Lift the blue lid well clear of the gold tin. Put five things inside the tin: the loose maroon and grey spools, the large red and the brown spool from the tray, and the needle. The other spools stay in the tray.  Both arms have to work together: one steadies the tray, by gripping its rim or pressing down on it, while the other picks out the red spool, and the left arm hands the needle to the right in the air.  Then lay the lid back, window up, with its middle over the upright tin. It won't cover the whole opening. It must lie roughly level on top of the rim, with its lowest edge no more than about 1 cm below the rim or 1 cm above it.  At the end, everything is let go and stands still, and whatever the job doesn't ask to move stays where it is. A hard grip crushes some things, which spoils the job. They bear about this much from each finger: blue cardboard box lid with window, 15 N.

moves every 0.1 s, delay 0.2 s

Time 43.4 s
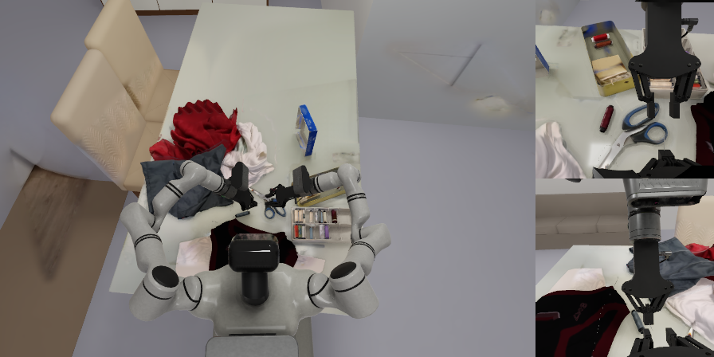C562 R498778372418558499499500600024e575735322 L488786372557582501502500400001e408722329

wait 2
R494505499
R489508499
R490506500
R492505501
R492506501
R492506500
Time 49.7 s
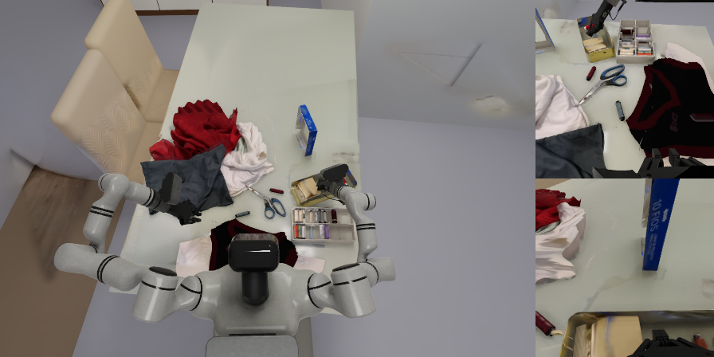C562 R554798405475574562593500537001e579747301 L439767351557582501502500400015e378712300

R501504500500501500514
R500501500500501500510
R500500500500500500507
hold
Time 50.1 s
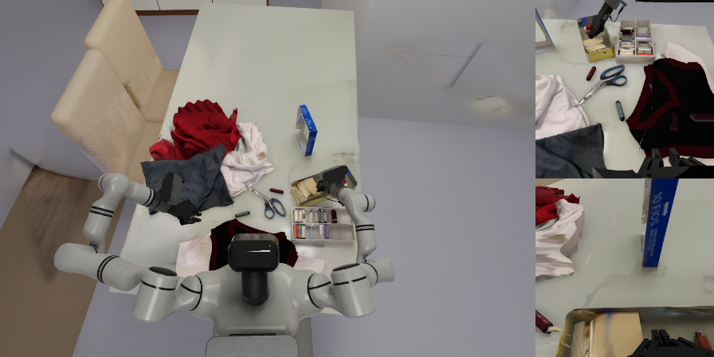C562 R554800404476575562593500537007e578747301 L439767351557582501502500400015e378712300

hold
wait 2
R500490500
R500479500
R497467501500498498530
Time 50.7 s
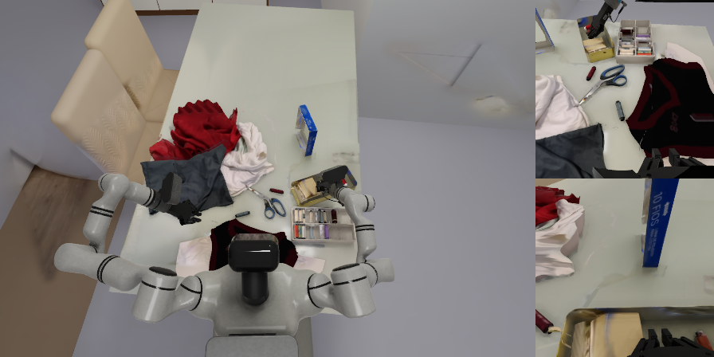C562 R554800404475575562593500537011e579747301 L439767351557582501502500400015e378712300

R494461500499497497530
R483473499498491494519
R475488497497486491500
R469497494496485490500
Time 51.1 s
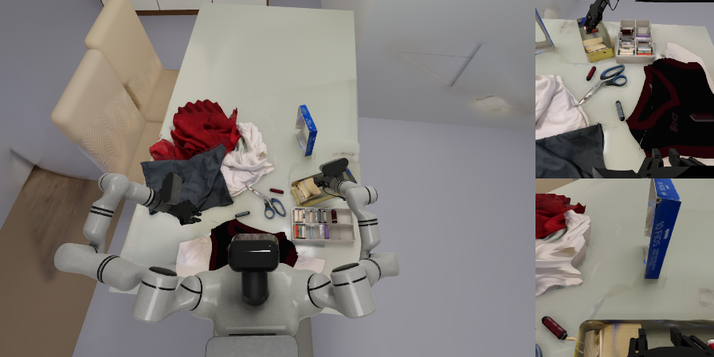C562 R553789404476576561592499538037e581744305 L439767351557582501502500400015e378712300

R470497495497485490500
R470499495497484489500
R471499496497485490500
R470498496497485490500
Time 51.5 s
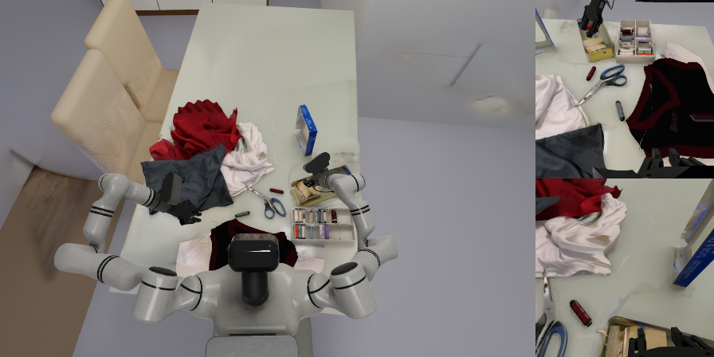C562 R540786402475583550580489559040e580738316 L439767351557582501502500400015e378712300

R470498495496485490500
R468497495496484490500
R468497495496484490500
R468498494497485490500
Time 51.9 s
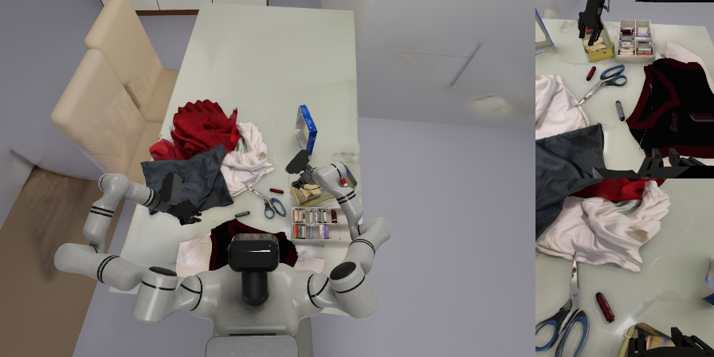C562 R529787400478589539563482576040e573732326 L439767351557582501502500400015e378712300

R468498494497485490500
R468501494496484490500
R468503495496485491500
R476513495498489494500
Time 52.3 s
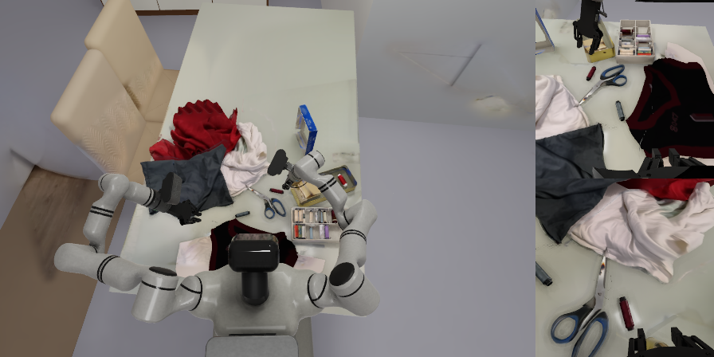C562 R517787398485594530542479588040e563725335 L439767351557582501502500400015e378712300

R483520497499493496500
R493515498499497498500
R494512499
R498515500
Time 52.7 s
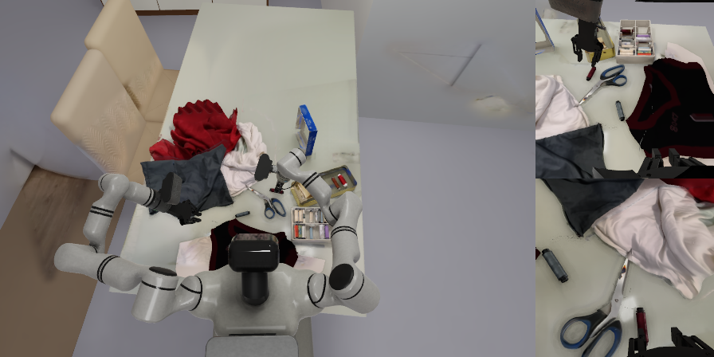C562 R509793396489596525528479594040e554722338 L439767351557582501502500400015e378712300

R499517498
R499511499
R499509499
R500509500
